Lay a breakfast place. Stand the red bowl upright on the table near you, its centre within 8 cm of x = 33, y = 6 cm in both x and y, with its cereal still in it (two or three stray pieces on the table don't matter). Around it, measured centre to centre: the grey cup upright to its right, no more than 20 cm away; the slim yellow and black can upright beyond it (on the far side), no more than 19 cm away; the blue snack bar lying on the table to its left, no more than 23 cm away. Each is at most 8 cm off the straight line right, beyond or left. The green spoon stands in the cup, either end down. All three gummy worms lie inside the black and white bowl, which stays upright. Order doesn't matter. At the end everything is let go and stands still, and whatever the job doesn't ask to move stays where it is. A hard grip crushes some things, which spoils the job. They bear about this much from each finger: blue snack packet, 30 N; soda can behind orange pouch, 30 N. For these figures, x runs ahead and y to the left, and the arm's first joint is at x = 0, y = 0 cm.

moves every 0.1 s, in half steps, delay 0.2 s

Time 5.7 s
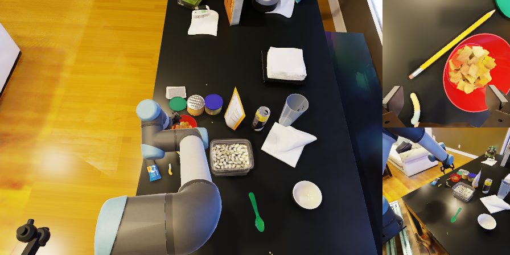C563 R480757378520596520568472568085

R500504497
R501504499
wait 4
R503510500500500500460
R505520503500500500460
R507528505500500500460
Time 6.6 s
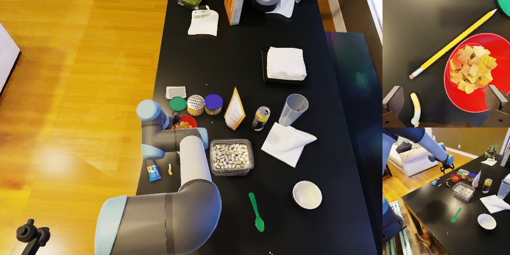C563 R480758378520596520568472568084

R507530505500500500460
R508528506500500500474
R507528507500500500485
R507528507
R505526509
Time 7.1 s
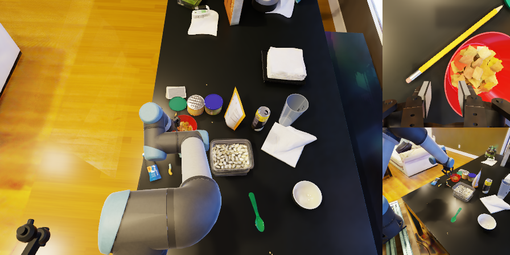C563 R481763378520596519568472568030

R507526507
R505524509
R503516506
R501506504
R500500503
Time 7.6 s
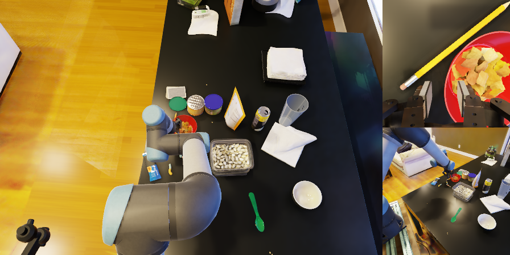C563 R482770379520596519568472568028

R500500503503500500472
R500500503503500500472
R499498501501500501473
R499498501500500500487
R500490500
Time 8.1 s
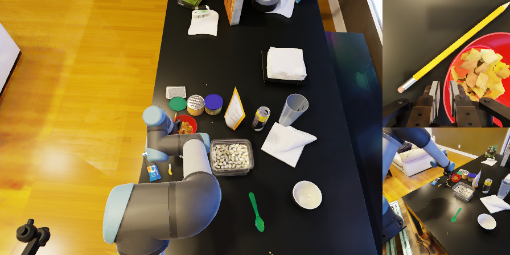C563 R483771380520596520568472568008

R500480500
R500470500
R499468501
R499466501
R499466501
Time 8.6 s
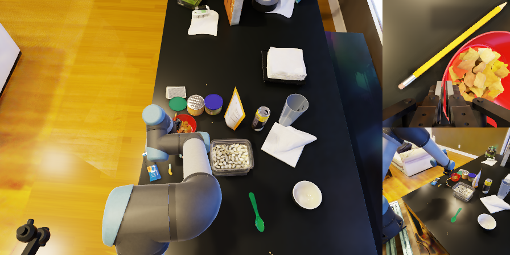C563 R483768380520596520568472568003

R500464503
R500464503
R498474504
R498484504
R498492504
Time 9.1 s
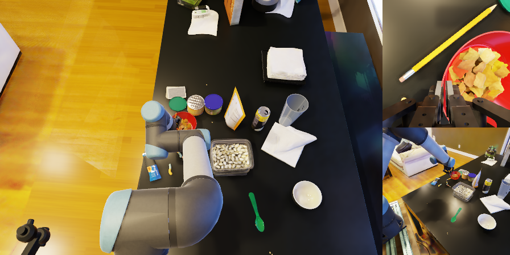C563 R483763379520596520568472568003

R499494501
R499494501
R499494501
hold
R499498490500504500497
R498500462499512501497
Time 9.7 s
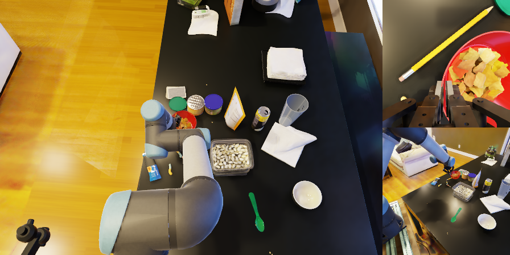C563 R483761380520596520568472568003

R497504419497524503497
R499506375498536504497
R501508339500546503497
R502510310499552501497
R505512292499556501497
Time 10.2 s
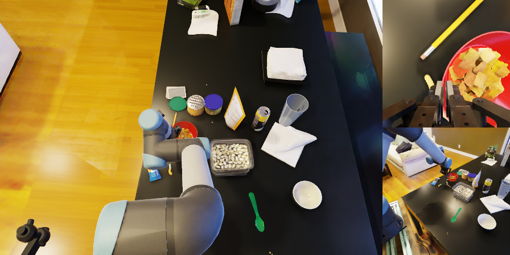C563 R482762368521596516576474559003

R508512281499556499497
R512512283500556497497
R514512297502550496497
R514512324502544496497
R512510360502532496497
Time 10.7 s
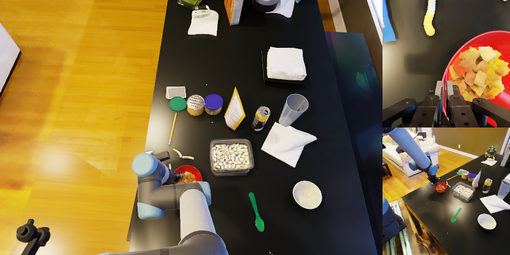C563 R484764317526597504595474519003

R509508411500522497497
R504504459501510499497
R502502490
hold
hold
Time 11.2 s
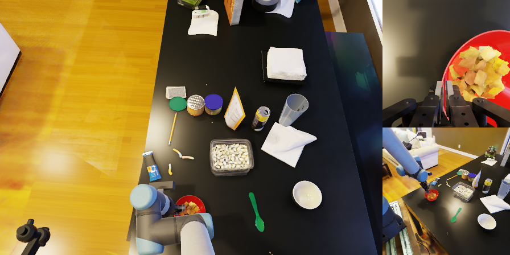C563 R486766294528596500596472500003

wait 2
R500508497
R500516497
R499522499
R500522500
R500516500
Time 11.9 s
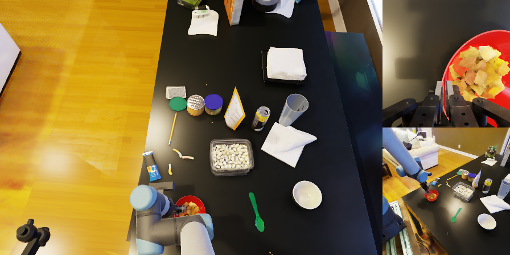C563 R486768294528596501596472499003

R501510499
R501504499499500501525
R500502497499500501525
R500502497499500501525
R500500500500500500513
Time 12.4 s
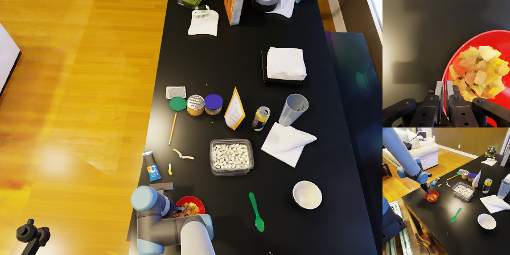C563 R486770294528596501596472499003

R497490500
R494480500
R492472500
R491472502
R490470501
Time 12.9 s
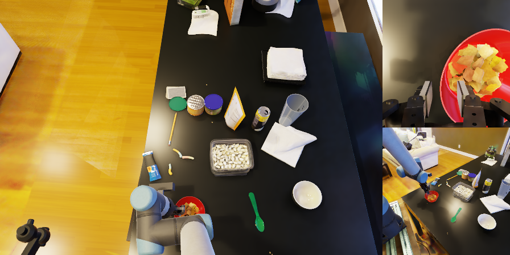C563 R485768294528596500596472499028

R490470504
R489470502500500500538
R490470504500500500538
R493480501500500500538
R497490503500500500525
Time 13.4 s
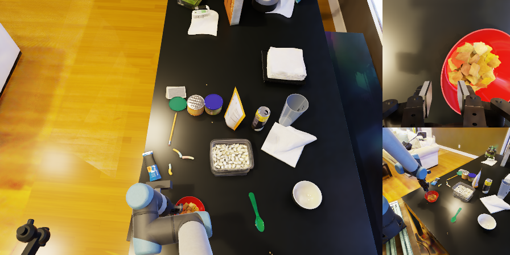C563 R483762294528596500596472500034

R499498501500500500514
hold
hold
hold
R493500517500496503500
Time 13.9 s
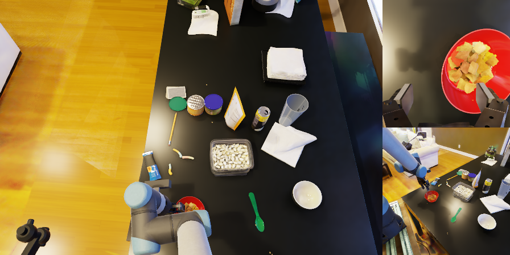C563 R483760294528596500596472500066

R474502558498488507500
R447508612496478517500
R424516659493470525500
R412526681491464529500
R409530686494460529500
R415534669497462527500
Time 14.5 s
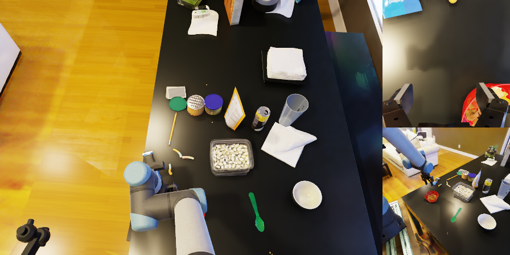C563 R473762314518598500598483514066

R431530636499468523500
R454522587498480515500
R479512537498490507500
R495506510
R501504499
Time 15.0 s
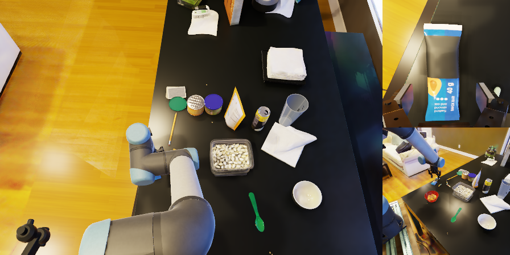C563 R458767345501600501593499537066

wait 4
R501512499500502500500
R500520497500506500500
R500528497
R500528497
R500530497
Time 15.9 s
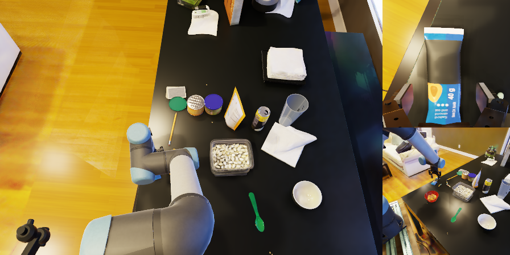C563 R457769346500600500593500537066

R500528497
R500528500
R500528500
R500520500
R499510499
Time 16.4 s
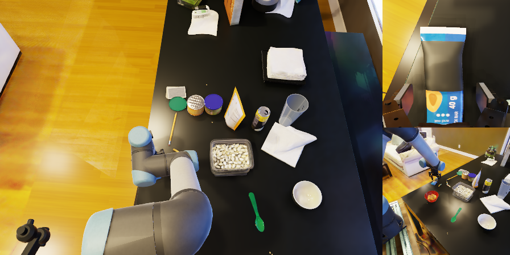C563 R457775346500600500594500535066

hold
hold
R501502499
R501502499500502500479
R500502500500502500479
R500500500500500500479
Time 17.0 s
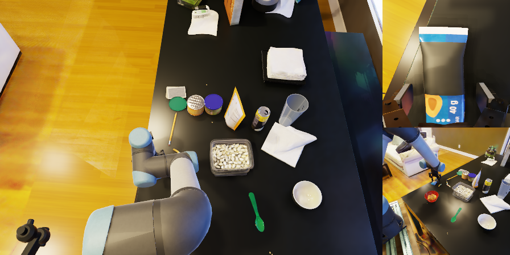C563 R457777346500600500594500535066

R500500500500500500494
R500490500
R500480500
R500470500
R500468500
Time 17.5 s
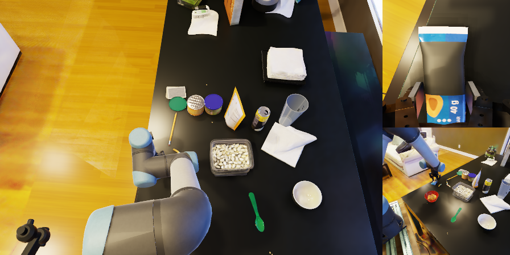C563 R457777345500600500594500535045

R500468503
R500466503
R500466503
R500464503
R498476504
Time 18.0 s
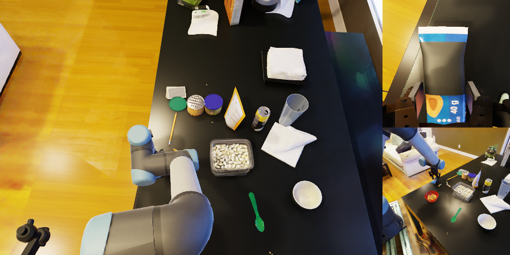C563 R457771345500600500594500535045

R500484506
R500492506
R500494503
R500494503
R500494503
R500496503
hold
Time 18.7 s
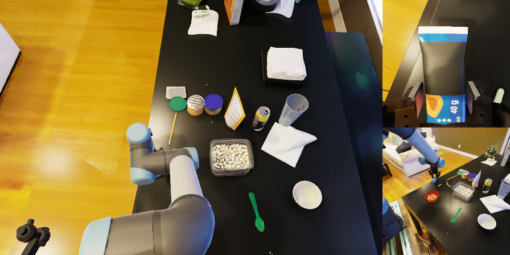C563 R457768345500600500594500535045

R501500489500502500500
R504504453500510500500
R511512404500520500500
R515518358500530500500
R520520330500534500500
R522518317500536500500
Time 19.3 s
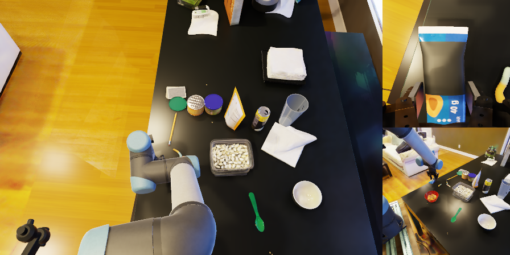C563 R458769335500600500596500527045

R523516324500534500500
R518512352500530500500
R511508401500520500500
R504502453500508500500
R501500486
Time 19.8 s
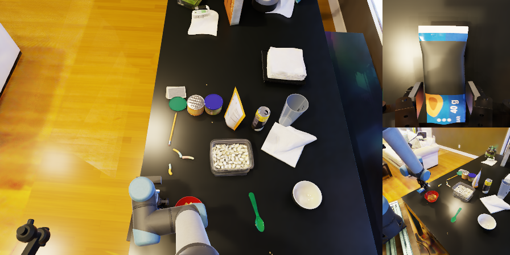C563 R463773298500600500600500502045

hold
hold
hold
R499510499
R500516500
R500522500
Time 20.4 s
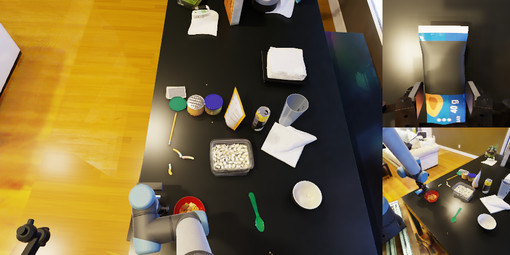C563 R463773295500600500600500500045

R501522499
R500518497
R500512497
R500504497500500500512
R500502497500500500512
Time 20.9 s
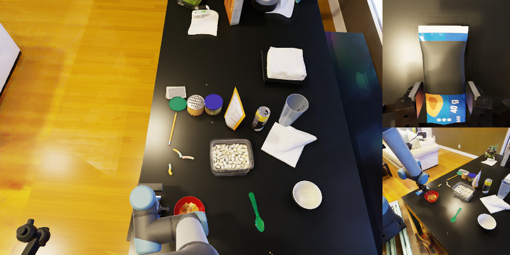C563 R463776295500600500600500500045

R500502497500500500512
hold
R501492499
R501480499
R500472500
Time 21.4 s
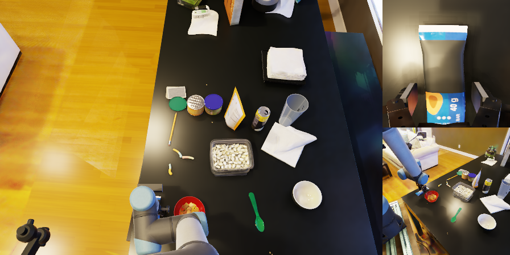C563 R463776295500600500600500500057

R500472500
R500472503
R501470501
R500470503500500500473
R500470503500500500473
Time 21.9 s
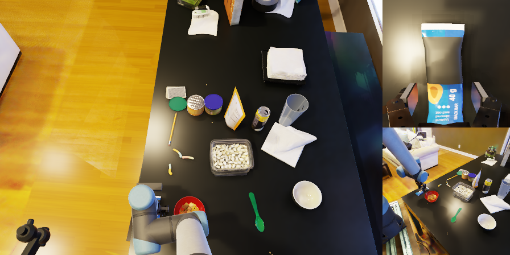C563 R463772294500600500600500500057

R500480503500500500474
R500490503501500501488
hold
hold
hold
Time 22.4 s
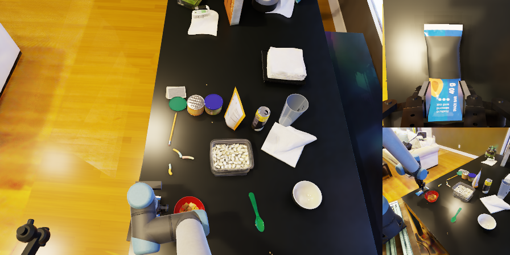C563 R463767294500600500600500500030

hold
R504498523500502500500
R514498579500504500500
R531498649500508500500
R550502700500510500500
R565506708500510500500
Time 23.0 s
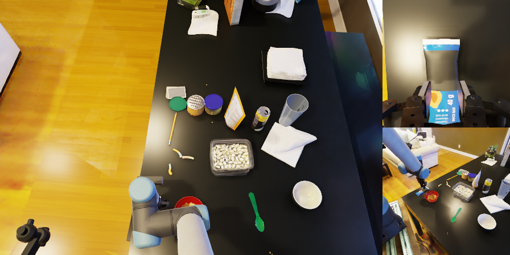C563 R465767303500600500600500499030

R566510682499508499500
R551510623
R527506557
R509504513
hold
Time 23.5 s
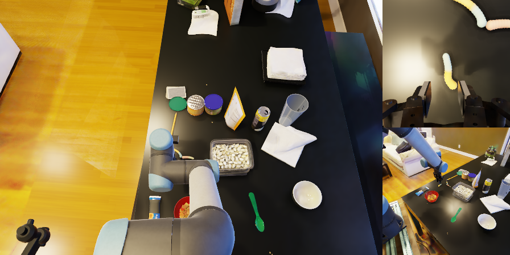C563 R476767340500600500600500493030

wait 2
R501514501
R503526503500502500500
R503534503
R503534503
R500522500
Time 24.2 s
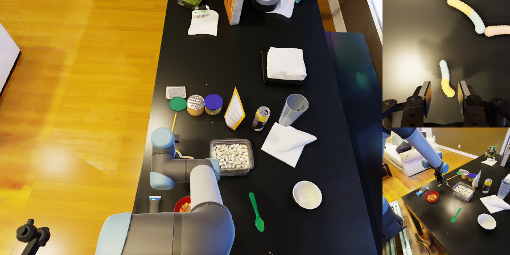C563 R477770342500600500600500492030

R500522500
R500522500
R500524500
R500514497
R500506497
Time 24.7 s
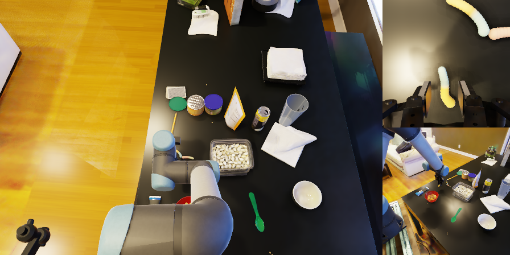C563 R478775342500600500600500492030

R500504497
hold
R500502500500500500470
R500502500500500500470
R500502500500500500471
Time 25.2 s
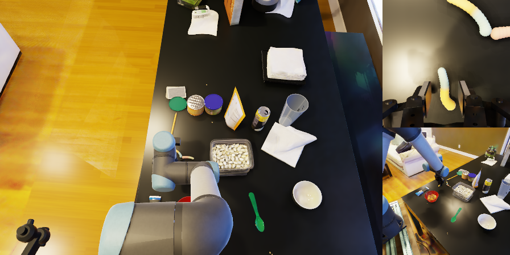C563 R478776342500600500600500492029

R500500500500500500486
R500490500500500500488
R500482500500500500489
R500472500500500500489
R500470500
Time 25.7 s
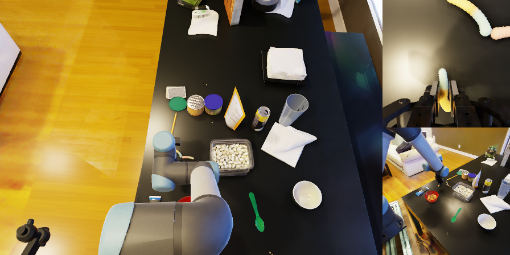C563 R478776342500600500600500492011

R500468503
R500468503
R500466503
R500466503
R500476503
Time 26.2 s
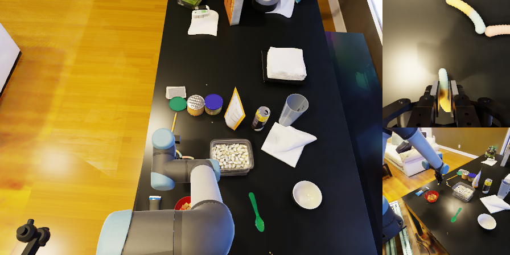C563 R478770341500600500600500492010

R501486504
R500494503
R500494503
R500494503
R500496503
hold
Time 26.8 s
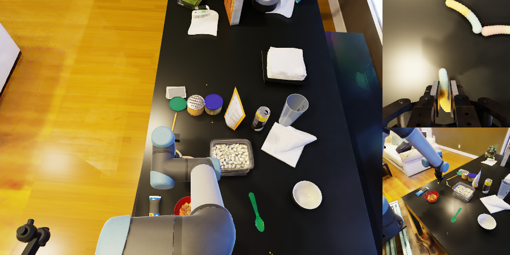C563 R478767342500600500600500492010

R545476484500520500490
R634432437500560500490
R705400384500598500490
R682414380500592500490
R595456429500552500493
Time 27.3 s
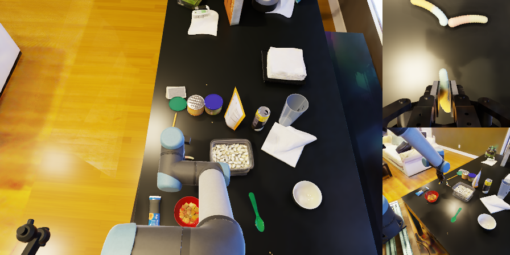C563 R491760335500600500596500471009

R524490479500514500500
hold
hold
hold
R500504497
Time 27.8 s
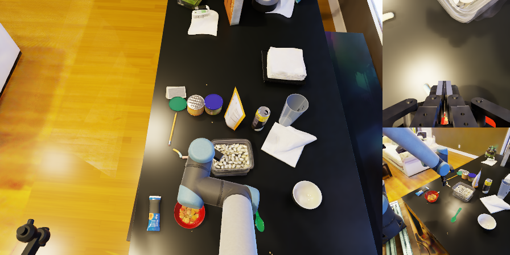C563 R508752324500600500582500443001

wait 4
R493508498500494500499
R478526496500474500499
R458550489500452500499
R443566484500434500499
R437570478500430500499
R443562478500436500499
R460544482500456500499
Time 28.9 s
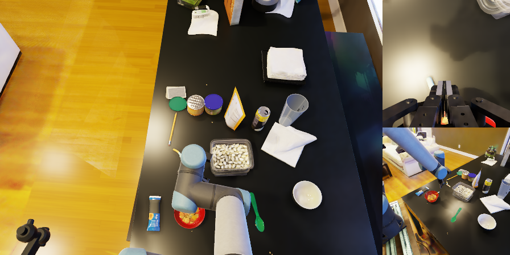C563 R501761322500600500595500470001

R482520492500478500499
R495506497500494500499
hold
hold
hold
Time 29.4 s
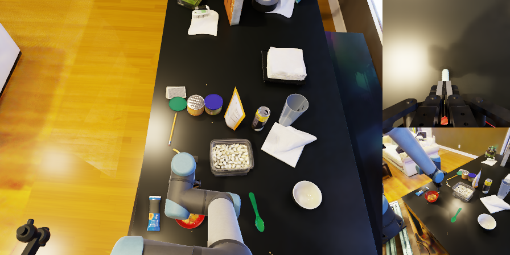C563 R495768319500600500600500494001

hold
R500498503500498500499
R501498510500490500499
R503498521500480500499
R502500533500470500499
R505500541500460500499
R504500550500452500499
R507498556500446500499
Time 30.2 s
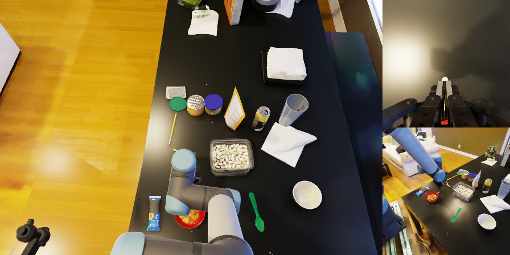C563 R495768323500600500600500508001

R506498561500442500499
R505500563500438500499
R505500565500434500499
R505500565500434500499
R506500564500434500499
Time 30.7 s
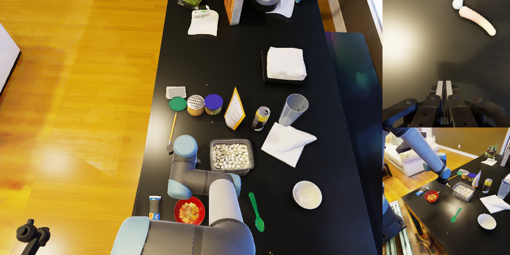C563 R496768335500600500587500549001

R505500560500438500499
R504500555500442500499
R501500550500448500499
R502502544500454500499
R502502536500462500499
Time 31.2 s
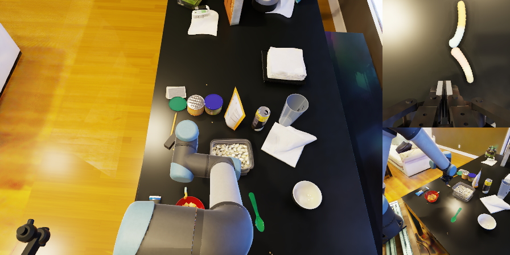C563 R497767348500600500557500582001

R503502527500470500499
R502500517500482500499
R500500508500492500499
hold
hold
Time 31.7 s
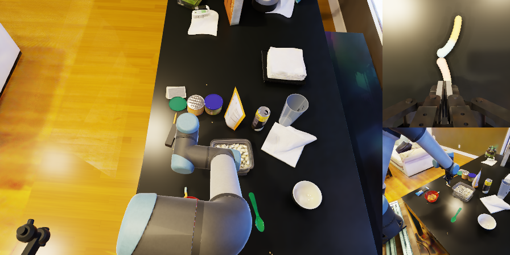C563 R498768355500600500532500595001

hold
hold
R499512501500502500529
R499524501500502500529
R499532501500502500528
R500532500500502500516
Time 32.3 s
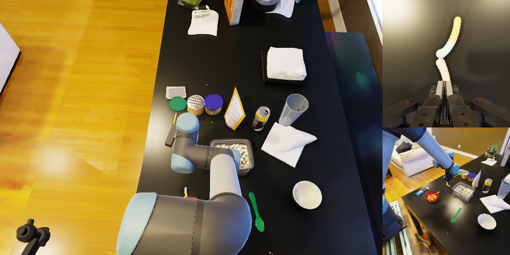C563 R498768355500600500531500595001

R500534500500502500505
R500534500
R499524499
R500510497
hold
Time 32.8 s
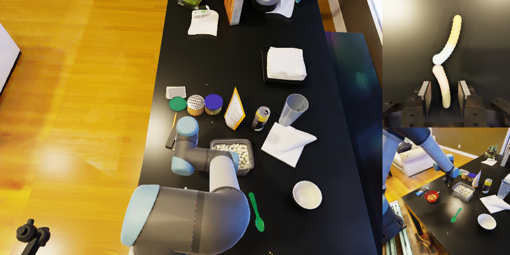C563 R498776356500600500533500594030

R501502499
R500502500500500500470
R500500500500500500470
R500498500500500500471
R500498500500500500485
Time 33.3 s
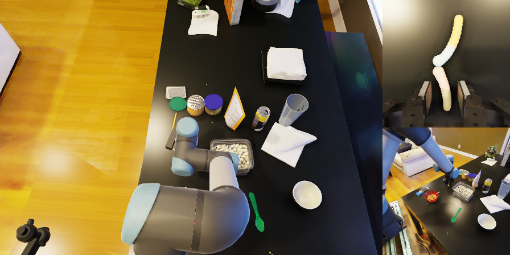C563 R498777356500600500533500594022

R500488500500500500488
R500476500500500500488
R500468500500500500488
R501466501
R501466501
